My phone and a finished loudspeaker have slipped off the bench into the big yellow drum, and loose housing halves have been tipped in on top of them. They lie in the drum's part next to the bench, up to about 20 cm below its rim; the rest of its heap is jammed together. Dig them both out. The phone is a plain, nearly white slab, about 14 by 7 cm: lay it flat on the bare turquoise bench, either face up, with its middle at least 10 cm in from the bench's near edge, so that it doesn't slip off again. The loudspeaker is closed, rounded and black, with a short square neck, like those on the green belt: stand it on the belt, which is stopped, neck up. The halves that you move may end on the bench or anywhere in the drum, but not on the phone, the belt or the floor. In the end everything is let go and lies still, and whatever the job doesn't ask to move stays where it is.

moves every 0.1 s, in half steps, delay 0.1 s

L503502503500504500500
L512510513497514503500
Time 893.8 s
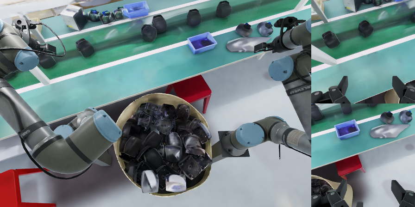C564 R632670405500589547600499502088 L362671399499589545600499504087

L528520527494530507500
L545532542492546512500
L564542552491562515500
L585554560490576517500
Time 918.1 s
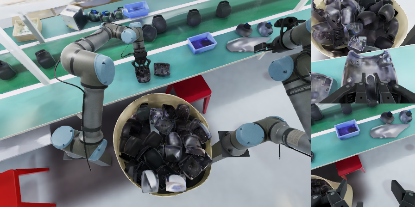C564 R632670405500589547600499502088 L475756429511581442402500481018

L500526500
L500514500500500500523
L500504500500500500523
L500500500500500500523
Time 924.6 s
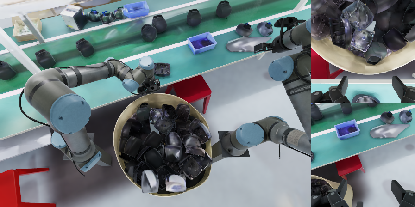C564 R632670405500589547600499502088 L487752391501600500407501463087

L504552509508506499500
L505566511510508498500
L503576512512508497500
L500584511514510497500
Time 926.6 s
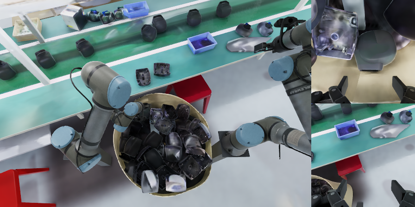C564 R632670405500589547600499502088 L475798385515588544402521492087

L496504495
L497504499
L498504496
L499502498
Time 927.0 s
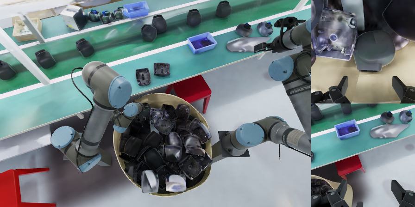C564 R632670405500589547600499502088 L475798385515588544402520492087

hold
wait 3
L502512504503504501500
L503522507503506503500
L505530513503506503500
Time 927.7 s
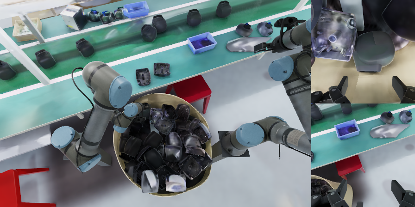C564 R632670405500589547600499502088 L475799385515588544402520493087

L506530515502506504500
L505526513502506504500
L505526513
L505526513
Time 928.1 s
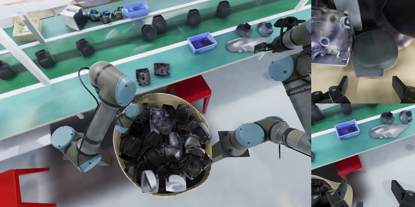C564 R632670405500589547600499502088 L476805387514588545402517498087

L505528517
L503524514
L504516509
L502510506
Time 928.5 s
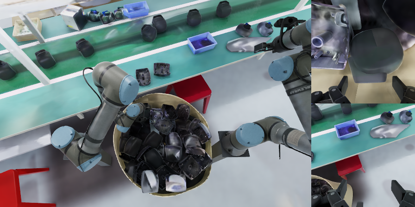C564 R632670405500589547600499502088 L476809390514588545402517498087

L502506506
L502508506
L502506504500500500460
L502502504500500500460
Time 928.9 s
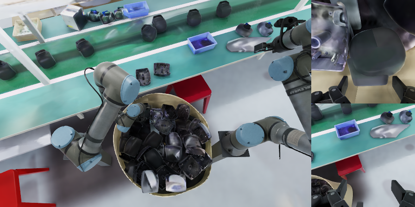C564 R632670405500589547600499502088 L476810390514588545402517498087

L501500502500500500460
L502502499499500498460
L499502498500500500460
L499502498500500500460
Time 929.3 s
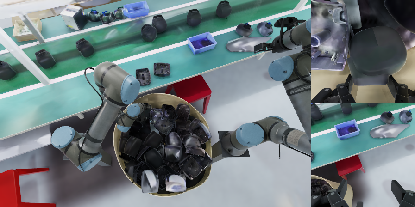C564 R632670405500589547600499502088 L477810391515588546402517498070

L499502498498500501460
hold
hold
hold
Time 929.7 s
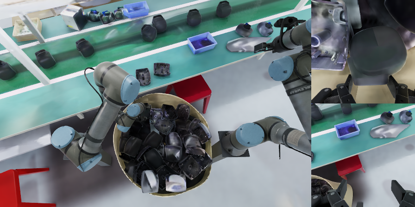C564 R632670405500589547600499502088 L477810391515588545402517498070

hold
L500490496
L500478494
L501468491
L502464495
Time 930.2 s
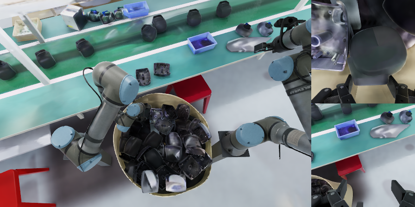C564 R632670405500589547600499502088 L476808390514588545401517498070

L504464494
L504462494
L501464493
L501464493
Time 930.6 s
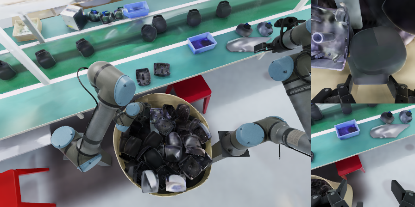C564 R632670405500589547600499502088 L476802388514588545401517498070

L504466494
L509466494
L509466494
L509464494
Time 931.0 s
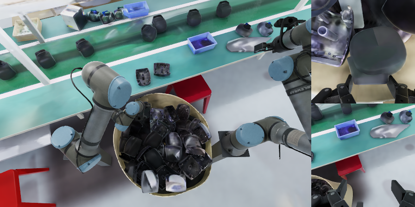C564 R632670405500589547600499502088 L477796387514588545401517498070

L509464494
L509464494
L509466494
L507464495
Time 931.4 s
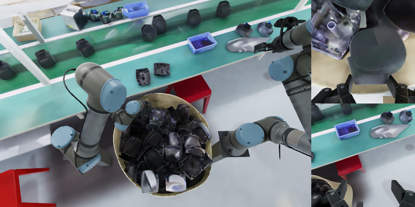C564 R632670405500589547600499502088 L478790386514588545401517498070

L506474498
L504484498
L502496499
L503496501
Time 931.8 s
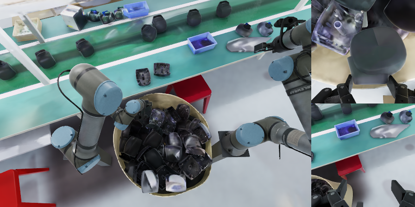C564 R632670405500589547600499502088 L478787385514588545401517498070

L503496501
L503496501
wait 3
L503492503
L508474510
L513444516
L517414521
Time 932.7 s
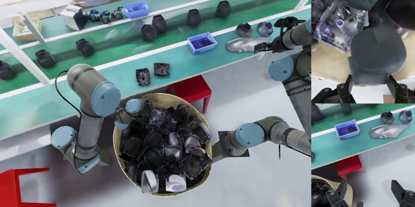C564 R632670405500589547600499502088 L480783387514588545402517498070

L518388523
L516368517
L509352511
L500346500
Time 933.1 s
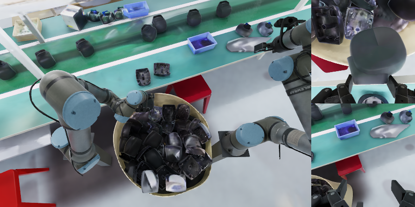C564 R632670405500589547600499502088 L483760390514588545402517498070

L490348491
L482360482
L478378479
L481406480
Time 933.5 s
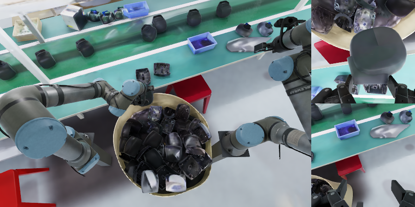C564 R632670405500589547600499502088 L481737388515588545402517498070

L486442486
L493476492
L497494499
hold
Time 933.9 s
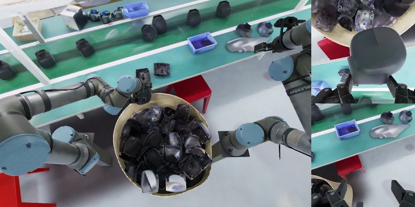C564 R632670405500589547600499502088 L479727385515588545402518498070

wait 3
L499500518503500501490
L496496569509498505490
L489492643518494508490
L471492715528490515490
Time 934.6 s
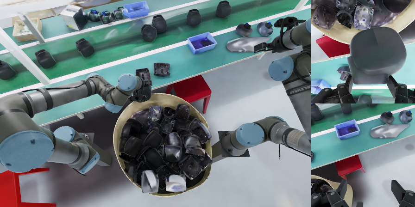C564 R632670405500589547600499502088 L478726396512586549401515497070

L442498765532488520490
L406510795535484527490
L428510695523488519490
L403522692522486521490
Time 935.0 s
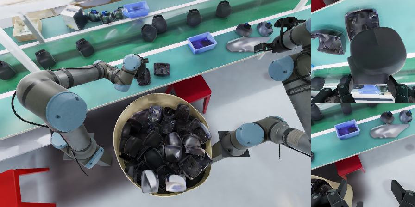C564 R632670405500589547600499502088 L465727444496575566400503490070

L367534703521484526490
L377532681520484522490
L368540653516484524490
L352546640515482526490
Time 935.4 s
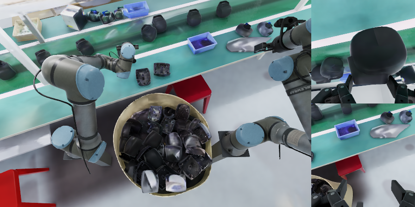C564 R632670405500589547600499502088 L447731472482566573402492482070

L301562669518476534490
L339556613512480525490
L394538564506488515490
L454518525502494506490
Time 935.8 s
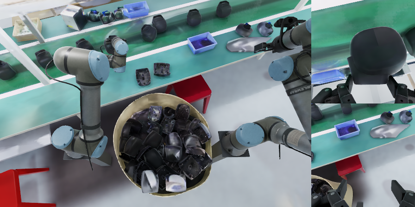C564 R632670405500589547600499502088 L416741496462555574408478469070

L490506506
hold
hold
hold
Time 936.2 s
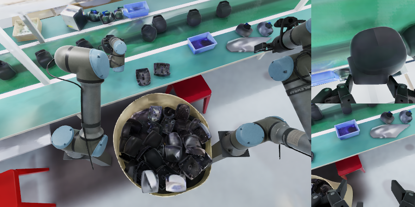C564 R632670405500589547600499502088 L415741497461554574408477468070

L500512500
L500524500
L499534498
L499534498501500502490
L499526498
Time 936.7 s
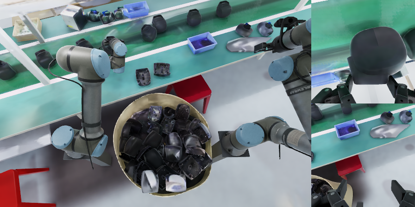C564 R632670405500589547600499502088 L415745497461554574408478468070

L500514500499500503518
L500504500498500501518
L500500500500500500518
L499502498500502500513
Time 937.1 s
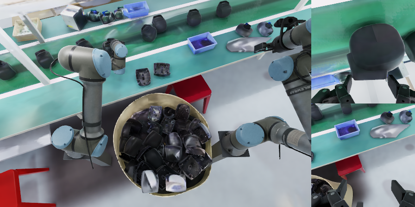C564 R632670405500589547600499502088 L414748497460554574408476468087

hold
hold
hold
hold
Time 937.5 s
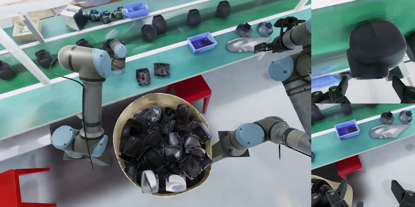C564 R632670405500589547600499502088 L414748497461554574408476469087

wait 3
L503488497
L507476491
L509470485
L509470485
L507472486
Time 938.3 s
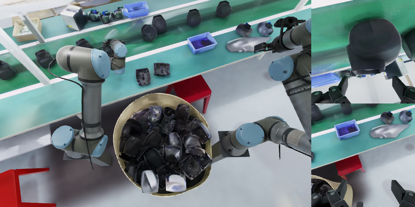C564 R632670405500589547600499502088 L415744495461554575408476469087

L509470485
L509472485
L509472485
L506480489
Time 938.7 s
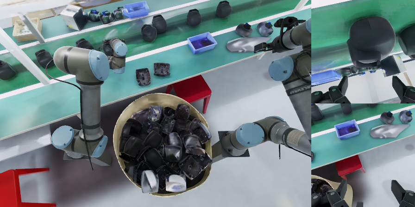C564 R632670405500589547600499502088 L417738492461554575408476469087

L504490494
hold
hold
hold
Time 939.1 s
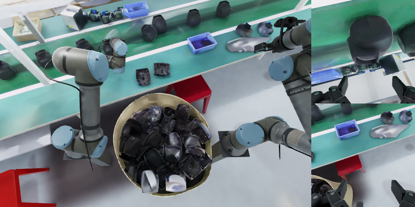C564 R632670405500589547600499502088 L417737492461554575408477469087

L510502498499500498500
L530508490495502493500
L563514474490506485500
L597520456483508479500
L623528435476510473500
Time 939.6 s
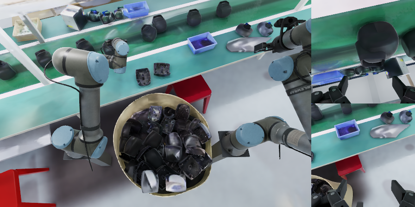C564 R632670405500589547600499502088 L426739488467561572406482472087

L641534411473508470500
L652538384467508466500
L656540357460504466500
L650538333455502469500
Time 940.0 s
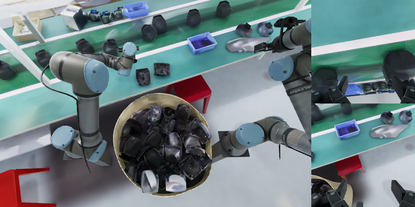C564 R632670405500589547600499502088 L453746469484579559402496479087

L639534310454496471500
L623528297451494475500
L604522287451490479500
L583516289453488485500
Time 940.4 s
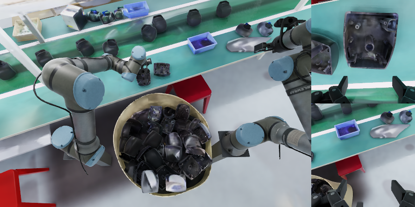C564 R632670405500589547600499502088 L476752433497595531403506475087

L563510300457486489500
L546504320461486494500
L532498349467488498500
L518498385475490502500
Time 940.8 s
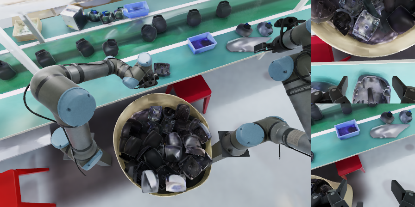C564 R632670405500589547600499502088 L486753399500600507406503466087

L510498429485494500500
L504500466494498500500
L501500491
hold
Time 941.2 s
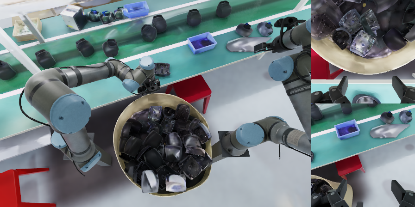C564 R632670405500589547600499502088 L487752390500600500407500464087

hold
hold
L504514500497500499500
L514554498493500494500
L527606493488500487500
